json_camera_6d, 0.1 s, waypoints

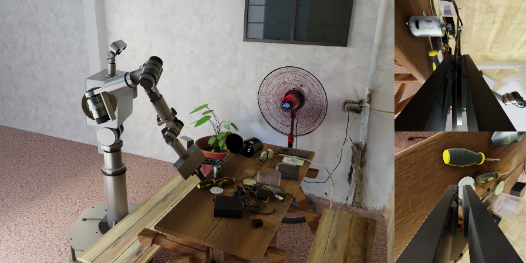R 21 221 1681, 46 67 58, 68 -69 26, 5. L 10 139 1893, 59 28 -76, 0 -94 -34, 7. Camera 875, 0 -94 -34
{"right": {"position": [0.021, 0.221, 1.681], "rotation": [-0.574, -0.271, 0.773, 0.676, -0.690, 0.260], "gripper": 0.005}, "left": {"position": [0.010, 0.139, 1.893], "rotation": [0.809, -0.201, 0.553, 0.000, -0.940, -0.342], "gripper": 0.007}}

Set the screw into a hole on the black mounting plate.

{"right": {"position": [0.025, 0.205, 1.690], "rotation": [-0.571, -0.284, 0.770, 0.589, -0.796, 0.143], "gripper": 0.003}, "left": {"position": [0.010, 0.138, 1.893], "rotation": [0.814, -0.199, 0.546, 0.000, -0.939, -0.344], "gripper": 0.000}}
